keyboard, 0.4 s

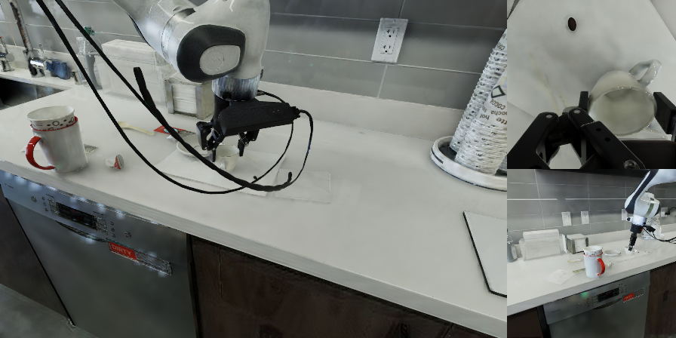R -52 337 594, -12 97 22, -89 -1 -45, 64. Camera 381, 2 53 85, 100 -3 0

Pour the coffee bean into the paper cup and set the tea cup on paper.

> z24
